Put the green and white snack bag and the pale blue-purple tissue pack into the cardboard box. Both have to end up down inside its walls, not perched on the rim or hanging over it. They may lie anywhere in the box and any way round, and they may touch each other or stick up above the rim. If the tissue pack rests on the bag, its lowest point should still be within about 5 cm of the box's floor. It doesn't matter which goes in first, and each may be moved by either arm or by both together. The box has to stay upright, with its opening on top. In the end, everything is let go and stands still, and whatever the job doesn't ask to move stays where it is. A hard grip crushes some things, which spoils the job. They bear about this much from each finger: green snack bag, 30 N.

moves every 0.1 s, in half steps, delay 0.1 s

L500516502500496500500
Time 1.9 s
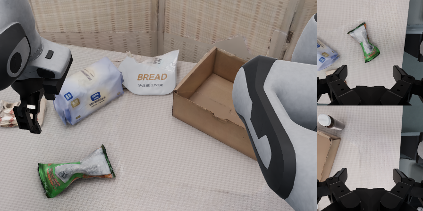C550 R560670361498600500479499402085e538586245 L436669385501600503485503401085e414587266

L503532506500490500500
L506564511498482500500
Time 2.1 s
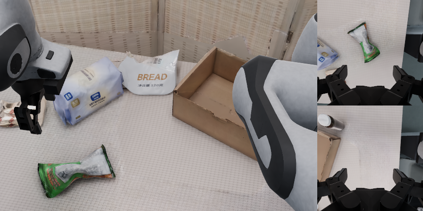C550 R560670361498600500479499402085e538586245 L436672385501600503487503401085e415586268

L508580515498478500500
L509600517498472500500
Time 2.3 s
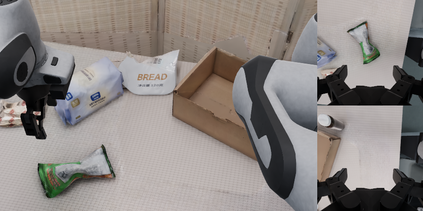C550 R560670361498600500479499402085e538586245 L437680386500600501496502400085e416584272

L509610519500468500500
L509616521500468500500
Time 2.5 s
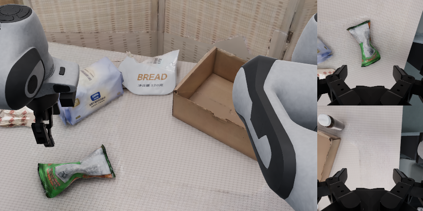C550 R560670361498600500479499402085e538586245 L437691388500600501508501400085e419581280

L509616523500468500500
L509610519498470500500
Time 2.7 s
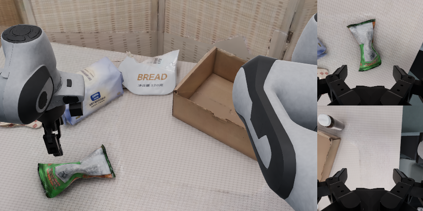C550 R560670361498600500479499402085e538586245 L438704390500600501520501402085e421579290

L509606517498472500500
L508592515500482500500
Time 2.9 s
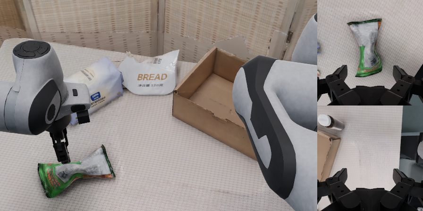C550 R560670361498600500479499402085e538586245 L439715391500600500530500405085e423578303

L506580513502494500500
L503558510
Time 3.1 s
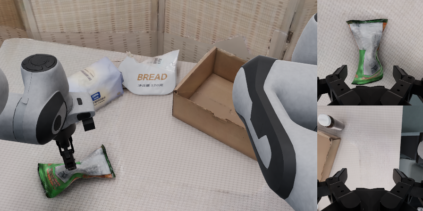C550 R560670361498600500479499402085e538586245 L440725392500600500533500406085e425579315

L501546508
L501522506
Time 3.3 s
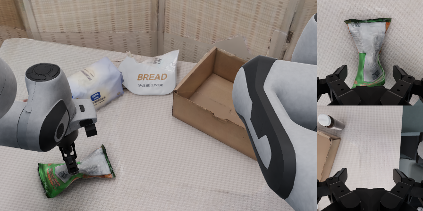C550 R560670361498600500479499402085e538586245 L440729393500600500533500406085e425580320

L501506504
hold
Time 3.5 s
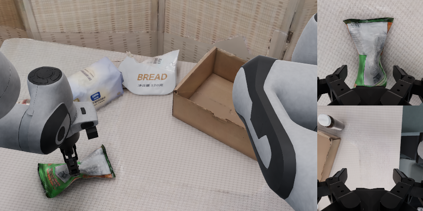C550 R560670361498600500479499402085e538586245 L440730393500600501533500406085e425580321

hold
hold
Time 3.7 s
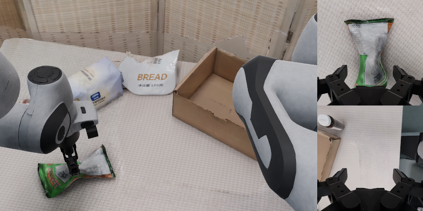C550 R560670361498600500479499402085e538586245 L440729393500600501533501406085e425580320

hold
L498514498
L496528499
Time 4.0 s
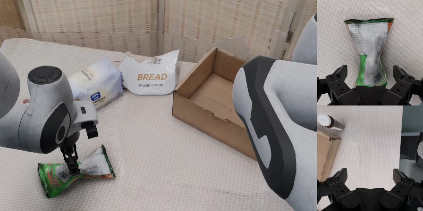C550 R560670361498600500479499402085e538586245 L440730393500600500533500406085e425580322

L496544501498498500500
L496548503
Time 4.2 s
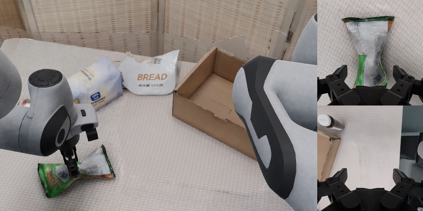C550 R560670361498600500479499402085e538586245 L440734393500600500533500406085e425581326

L499540506
L499534504
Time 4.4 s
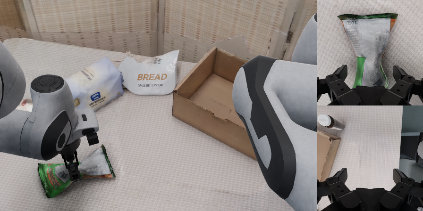C550 R560670361498600500479499402085e538586245 L439739393500600499534499406085e425584332

L498522502502500500468
L500516502502500500468
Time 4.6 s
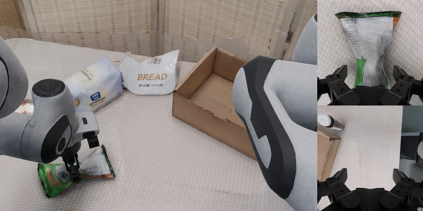C550 R560670361498600500479499402085e538586245 L439742393500600500534500406077e425585335

L500508502500500500471
L500506500500500500480
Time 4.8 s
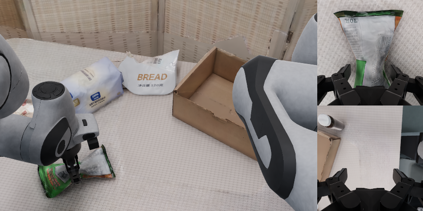C550 R560670361498600500479499402085e538586245 L439742393500600500534499406063e426585335

L500504502500500500490
L500506500
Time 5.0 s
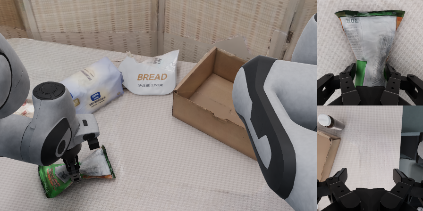C550 R560670361498600500479499402085e538586245 L439742393500600500534499406053e426585336

L500504500
L500500500
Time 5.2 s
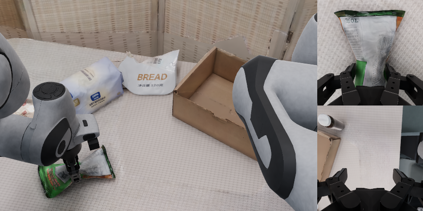C550 R560670361498600500479499402085e538586245 L439743393500600499534499406053e426585336

L505488503
L509478507
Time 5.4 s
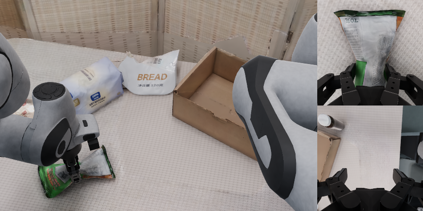C550 R560670361498600500479499402085e538586245 L440741394500600500534500406053e426585335

L520458509
L524446511
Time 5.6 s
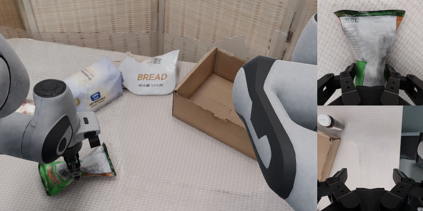C550 R560670361498600500479499402085e538586245 L441739394500600500534500406053e426583332

L526440510
L524442511
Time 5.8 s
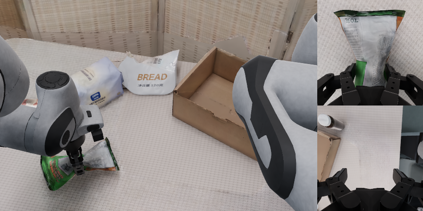C550 R560670361498600500479499402085e538586245 L444731396500600500534500406053e426581325

L519458507
L515468506
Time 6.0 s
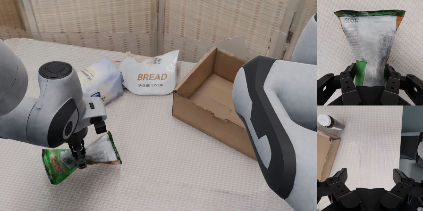C550 R560670361498600500479499402085e538586245 L446727397500600500534500406053e426580322

L508486501
L504496499
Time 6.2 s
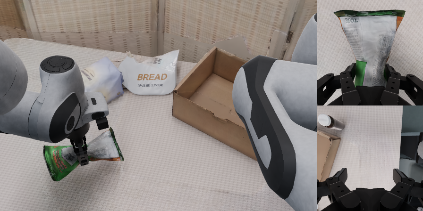C550 R560670361498600500479499402085e538586245 L447725397500600500534500406053e426580320

hold
hold
